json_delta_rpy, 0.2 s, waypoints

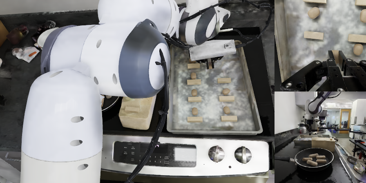R 676 -242 78, 2 -11 -99, -11 99 -12, 14. Camera -4 -208 872, 56 22 -80, 14 -98 -17

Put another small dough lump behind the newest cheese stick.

{"arm": {"position": {"x": 8.5, "y": -40.3, "z": -20.8}, "rotation": {"roll": 0.5, "pitch": 0.5, "yaw": -2.9}, "grip": 0.00}}
